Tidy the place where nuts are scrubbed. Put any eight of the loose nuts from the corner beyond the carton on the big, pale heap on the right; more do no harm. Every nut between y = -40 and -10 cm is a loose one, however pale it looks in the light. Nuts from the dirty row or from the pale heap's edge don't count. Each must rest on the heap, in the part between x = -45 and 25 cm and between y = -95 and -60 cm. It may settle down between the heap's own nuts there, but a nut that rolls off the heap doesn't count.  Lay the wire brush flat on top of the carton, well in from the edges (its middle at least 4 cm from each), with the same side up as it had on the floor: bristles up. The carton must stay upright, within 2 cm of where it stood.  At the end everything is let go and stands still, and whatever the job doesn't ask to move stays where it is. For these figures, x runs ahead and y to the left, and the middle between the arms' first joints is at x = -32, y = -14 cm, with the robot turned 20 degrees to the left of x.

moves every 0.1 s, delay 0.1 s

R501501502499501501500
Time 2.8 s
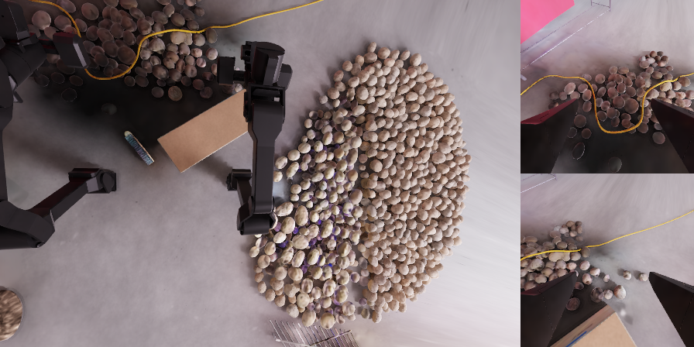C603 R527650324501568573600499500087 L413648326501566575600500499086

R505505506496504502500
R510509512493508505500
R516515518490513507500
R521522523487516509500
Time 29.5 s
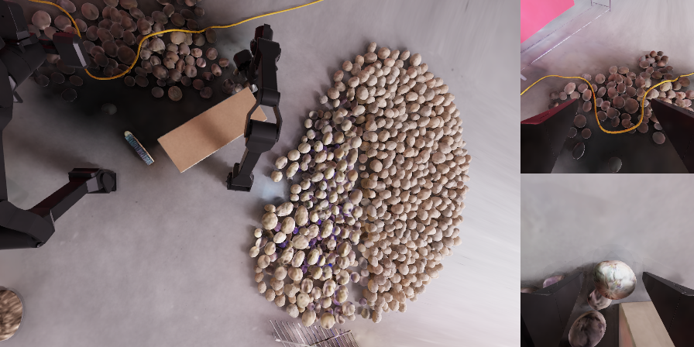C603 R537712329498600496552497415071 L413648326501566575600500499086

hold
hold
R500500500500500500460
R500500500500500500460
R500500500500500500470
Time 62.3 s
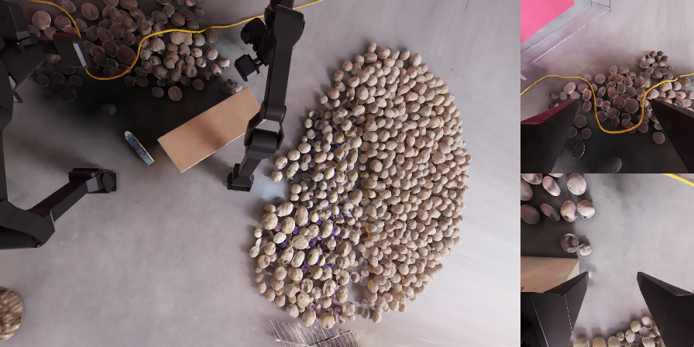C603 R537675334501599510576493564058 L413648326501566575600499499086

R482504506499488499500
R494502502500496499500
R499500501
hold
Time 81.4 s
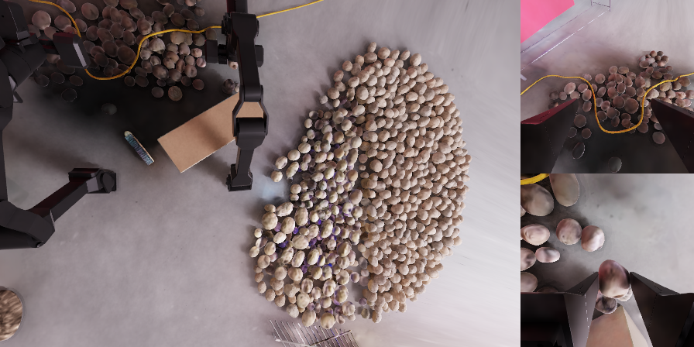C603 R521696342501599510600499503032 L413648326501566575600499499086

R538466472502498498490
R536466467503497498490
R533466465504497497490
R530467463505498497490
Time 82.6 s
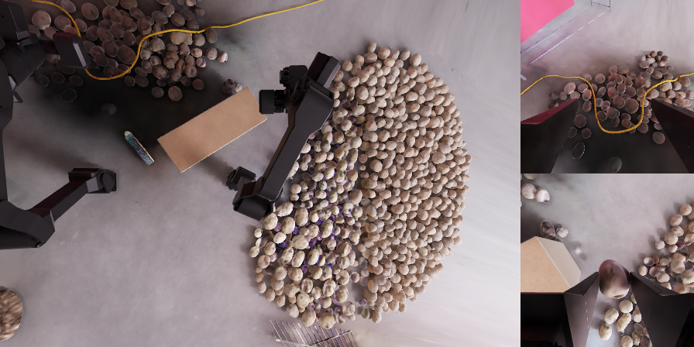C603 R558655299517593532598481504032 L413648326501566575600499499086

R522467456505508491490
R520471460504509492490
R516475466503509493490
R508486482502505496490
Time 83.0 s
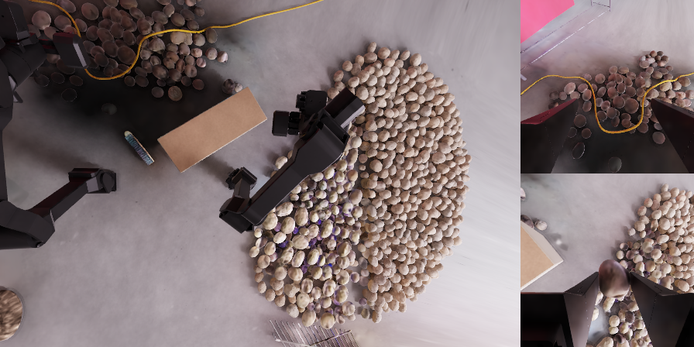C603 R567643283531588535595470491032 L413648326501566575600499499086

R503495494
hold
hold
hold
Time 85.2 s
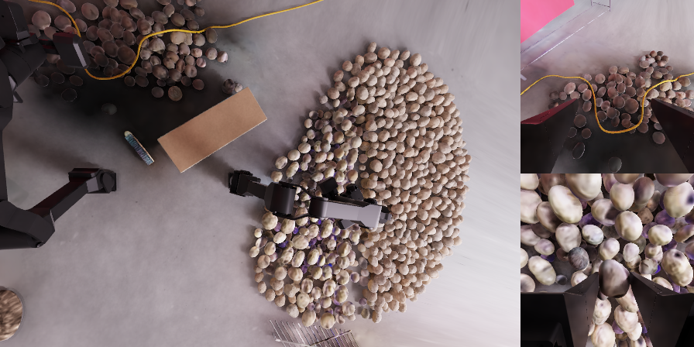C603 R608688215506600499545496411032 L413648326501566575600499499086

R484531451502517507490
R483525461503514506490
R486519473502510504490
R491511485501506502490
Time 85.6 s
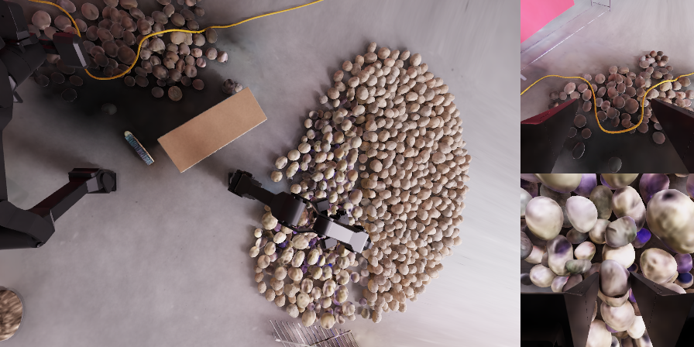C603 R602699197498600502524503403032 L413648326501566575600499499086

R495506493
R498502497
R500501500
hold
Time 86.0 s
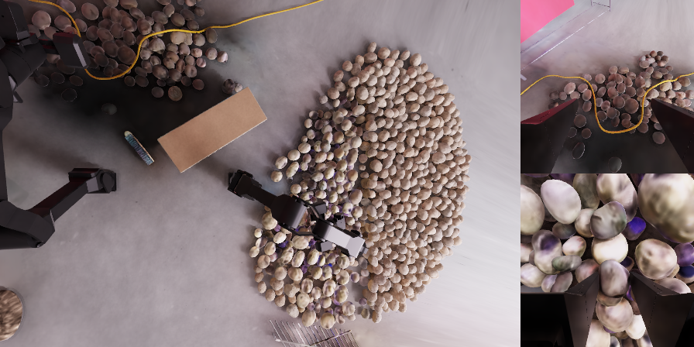C603 R600701195496600502521503402032 L413648326501566575600499499086

hold
R500501500500500500533
R500500500500500500533
R500500500500500500527
R500500500500500500505
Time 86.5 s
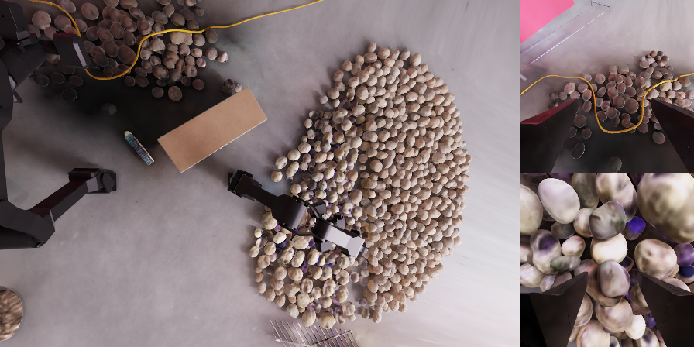C603 R600702194496600502521503402063 L413648326501566575600499499086

hold
hold
hold
hold
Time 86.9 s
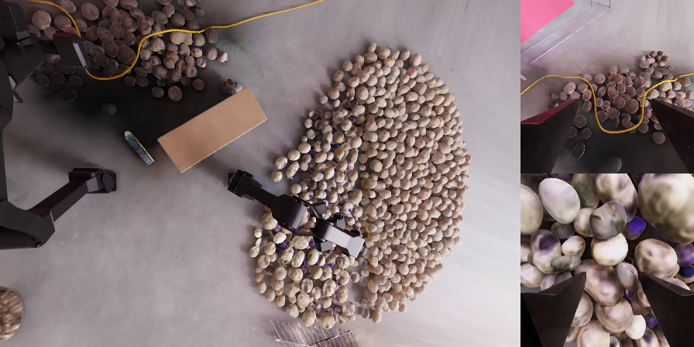C603 R600702194496600502521503402064 L413648326501566575600499499086

hold
R499490502
R499480505
R497469516500507499500
R494464525500513499500
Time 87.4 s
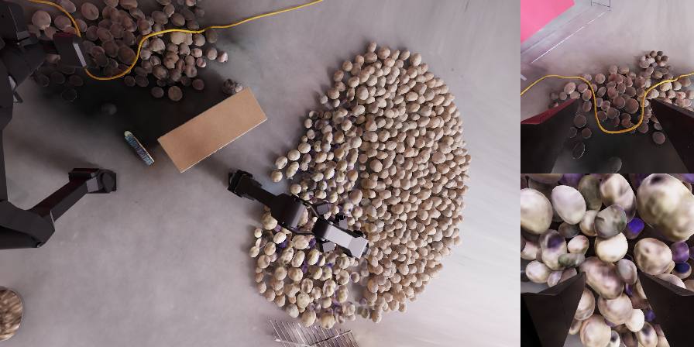C603 R600696196496600502520503402064 L413648326501566575600499499086

R491465532499516498500
R489468533499516498500
R489474531500512498500
R490478527500509498500
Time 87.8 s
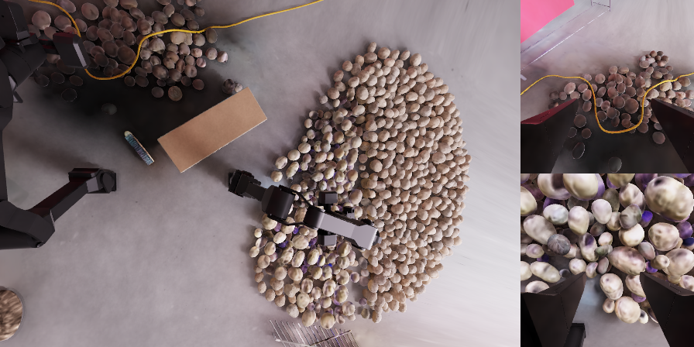C603 R597683208498600501499501400064 L413648326501566575600499499086

R495488515500503499500
R498496505
hold
hold
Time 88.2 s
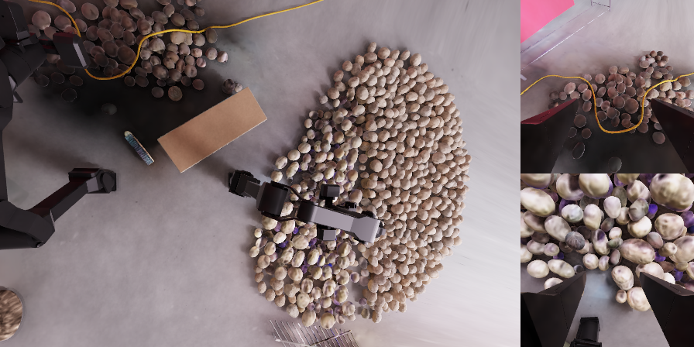C603 R595679213499600501494501400064 L413648326501566575600499499086

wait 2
R501500502
R505501506500498499500
R509501514500494499500
R513501522500491499500
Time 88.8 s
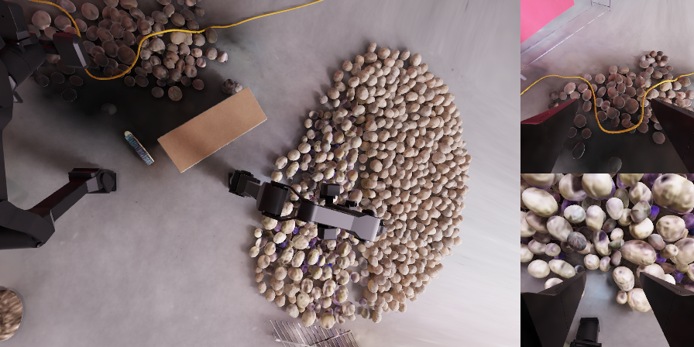C603 R596679215499600501496501400064 L413648326501566575600499499086

R516501530500488499500
R518502537500486499500
R519503545500484499500
R518504553500482499500
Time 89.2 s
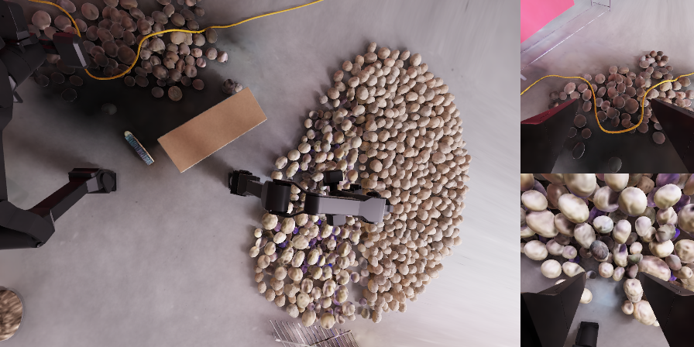C603 R602680228500600501514501401064 L413648326501566575600499499086

R516504561500480499500
R511505569500478499500
R506505575501477498500
R498506580501476498500
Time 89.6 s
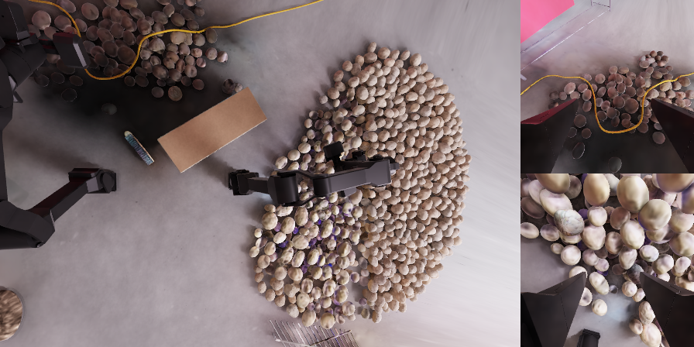C603 R607682253501600501542500409064 L413648326501566575600499499086

R489507584501475499500
R480508586501474499500
R471508587501474499500
R461508585501474499500
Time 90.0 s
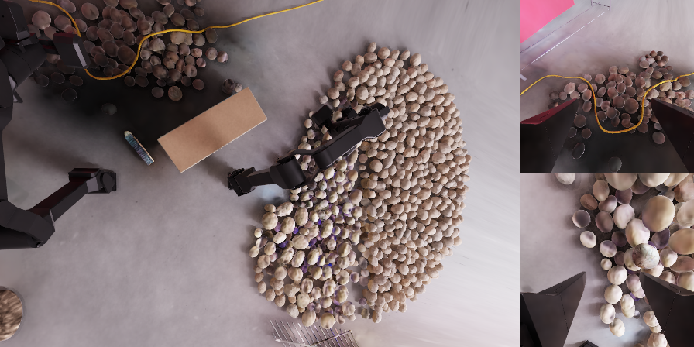C603 R601685286502600503571501430064 L413648326501566575600499499086

R450509583502474499500
R442509577502474499500
R434510571501474500500
R429509564501475500500
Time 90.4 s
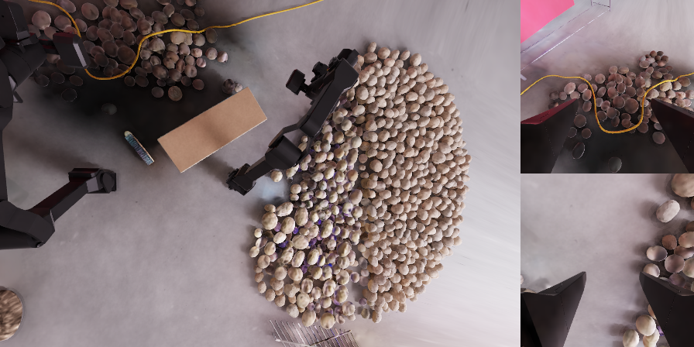C603 R581689317502600505592501460064 L413648326501566575600499499086

R425509556502476500500
R423509546502478500500
R423509537502479500500
R426509529501481500500
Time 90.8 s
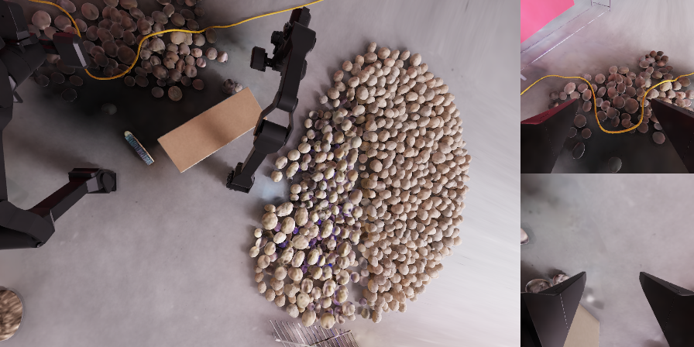C603 R551693338500600507600501492064 L413648326501566575600499499086

R432508522501482500500
R439506516501485500500
R447505510501487500500
R457505506501490500500
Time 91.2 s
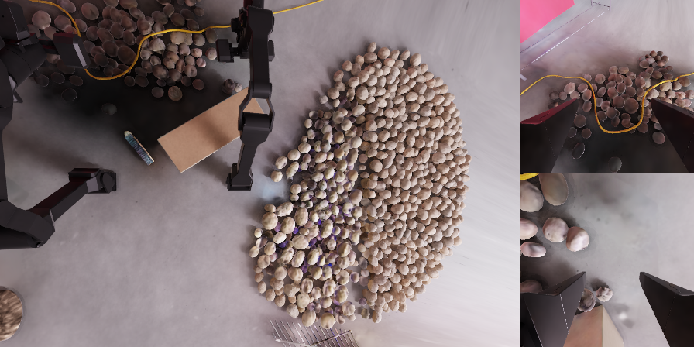C603 R525696346498600508599501516064 L413648326501566575600499499086

R469503504501493500500
R483502502500496500500
R493500501
hold
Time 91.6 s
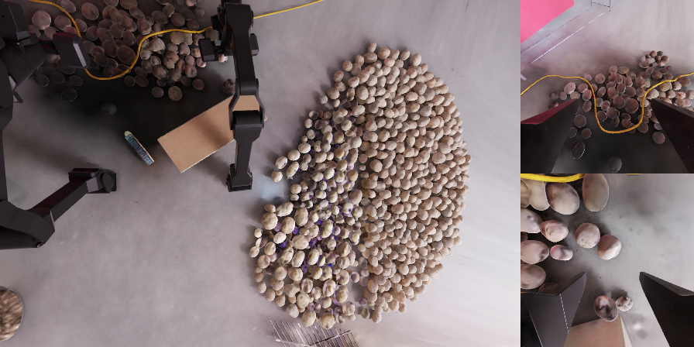C603 R514698347497600508597501525064 L413648326501566575600499499086

hold
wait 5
R499502501501498500500
R499507504501492501500
R498513507502485502500
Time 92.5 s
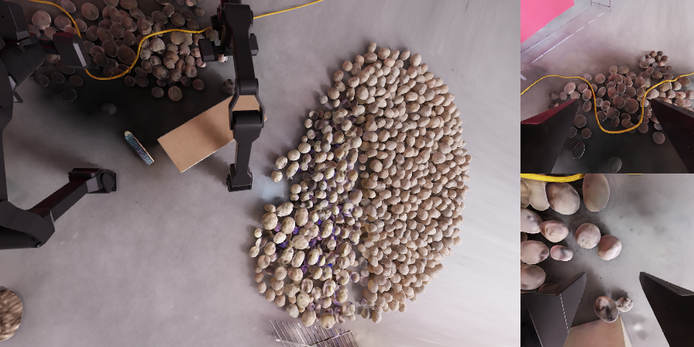C603 R514698347496600509596501527064 L413648326501566575600499499086

R496518509503478503500
R495522510503474504500
R495524510504473504500
R495523509505474503500
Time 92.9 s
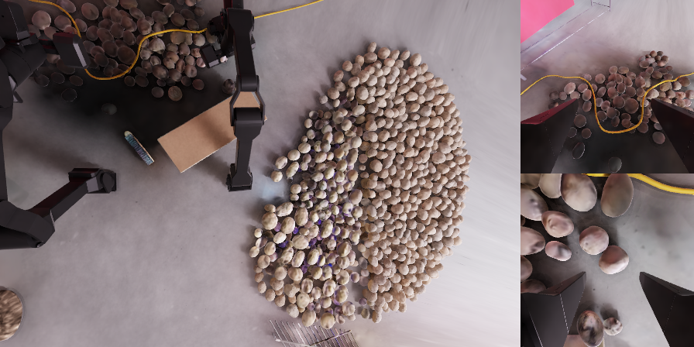C603 R512706351488599510584505554064 L413648326501566575600499499086

R496521508506476503500
R497516506505481502500
R498510504503488501500
R499504501501495501500
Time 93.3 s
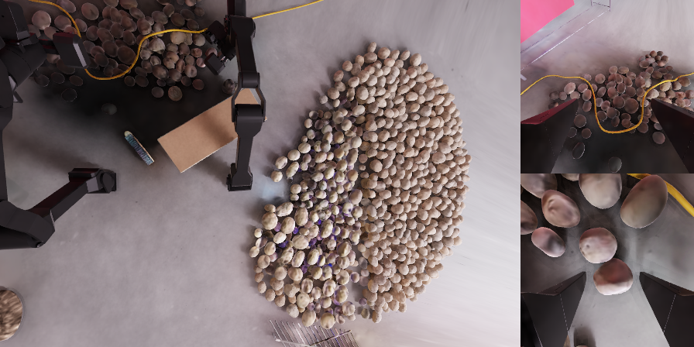C603 R511713353480597512564503577064 L413648326501566575600499499086

hold
hold
hold
hold
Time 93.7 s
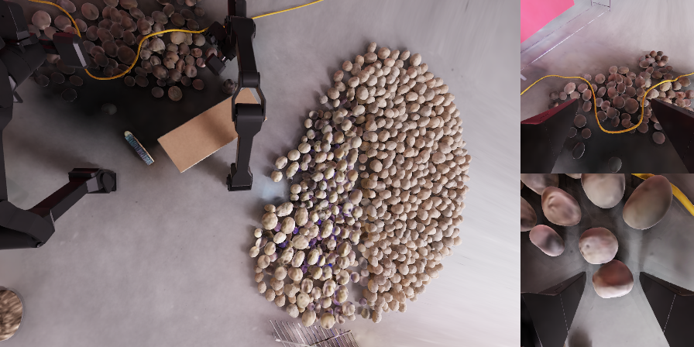C603 R511714353479597512562504579064 L413648326501566575600499499086

R500500500500500500460
R500500500500500500460
R500500500500500500472
R500500500500500500484
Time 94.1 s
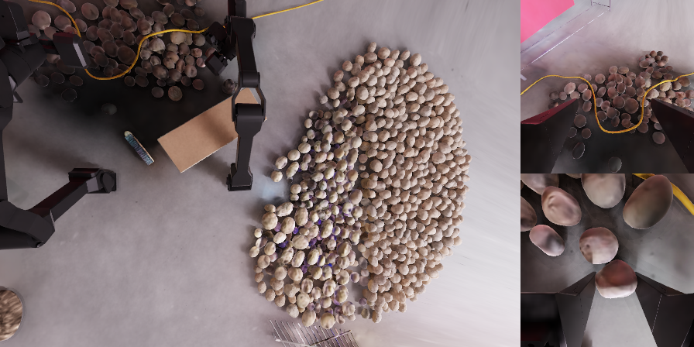C603 R511714353479597512562504579039 L413648326501566575600499499086

R500500500500500500484
R500500500500500500484
R503487500
R507474500501501499490
R520460499502501498490
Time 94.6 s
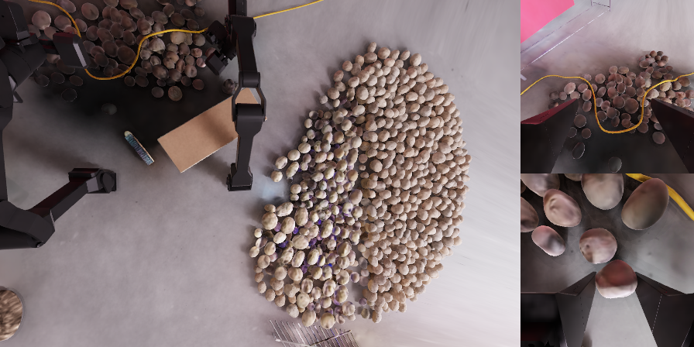C603 R512711353479597512562504578039 L413648326501566575600499499086

R531454496502502496490
R540455491502502496490
R542458487502503496490
R543462482503502495490
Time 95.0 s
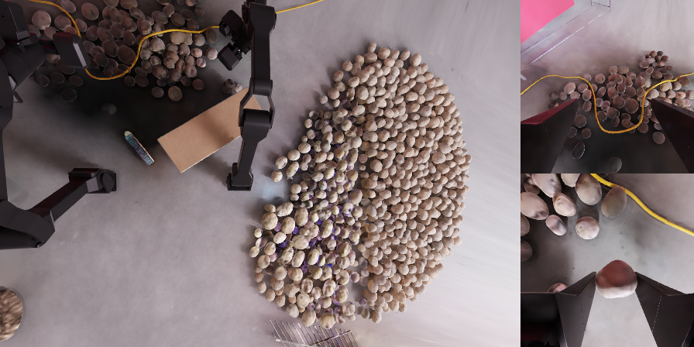C603 R524694351483597516564499577039 L413648326501566575600499499086

R543462479504502494490
R542463474504502494490
R540464472504503494490
R539465470505503493490
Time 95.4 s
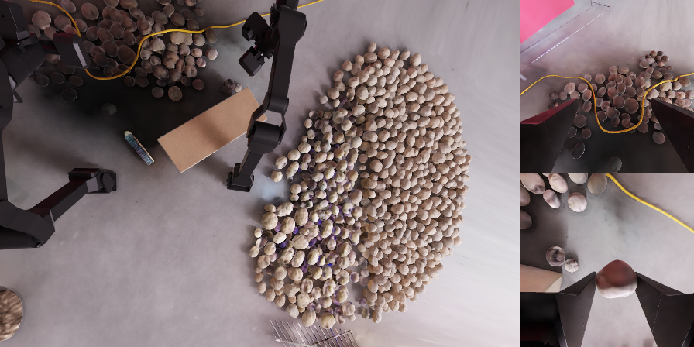C603 R541678343491597521566490575039 L413648326501566575600499499086

R539465469505503492490
R538466467505503492490
R538465466505504491490
R536466465505504491490
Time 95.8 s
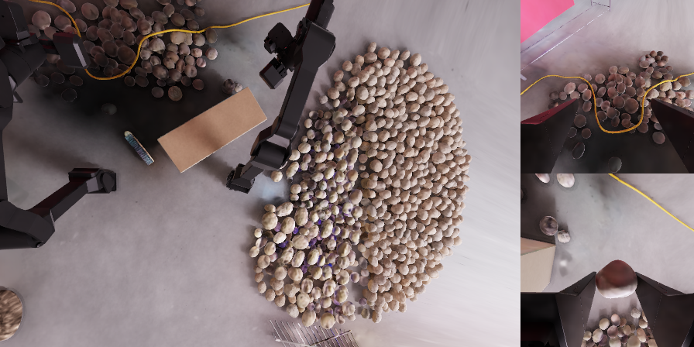C603 R556664331502596529567477571039 L413648326501566575600499499086

R535466465506505491490
R535466463506506490490
R535466462505507489490
R534465461504508489490
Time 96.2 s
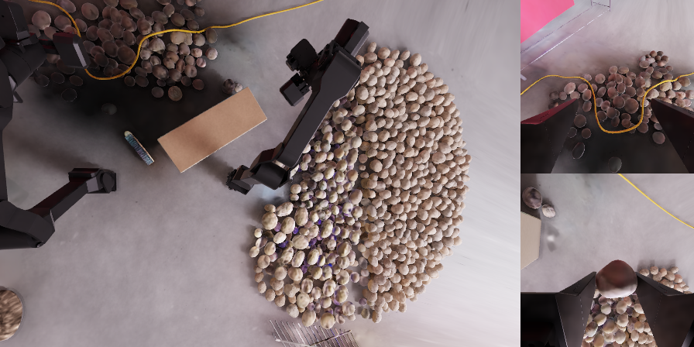C603 R570650317517592536568463563039 L413648326501566575600499499086

R534465462504509490490
R528470466504508491490
R525474470503508492490
R513486484501504496490
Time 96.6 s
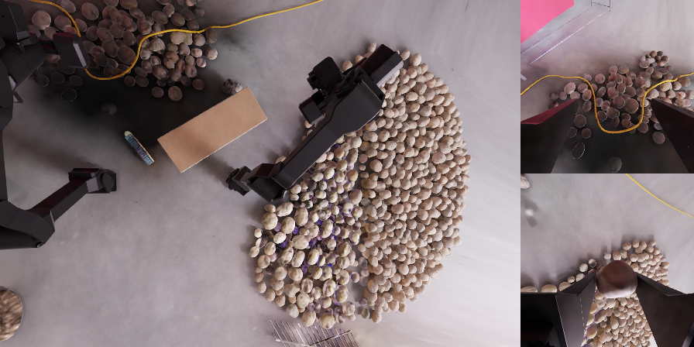C603 R583637303533586539569450553039 L413648326501566575600499499086

R504495494
hold
hold
hold
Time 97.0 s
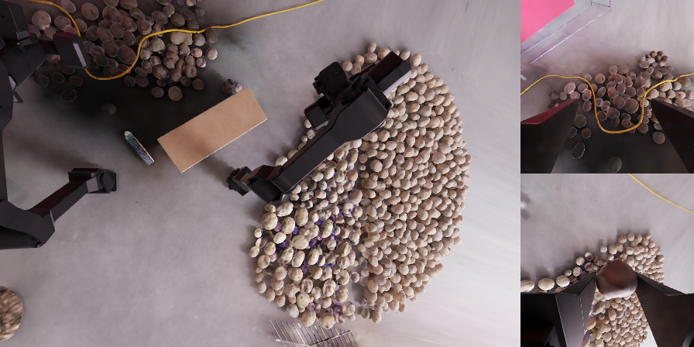C603 R585635300536585538569448551039 L413648326501566575600499499086

hold
R507507499498502501490
R525527493495508505490
R547553480490515510490
R560576464487520515490
R562591446487524519490
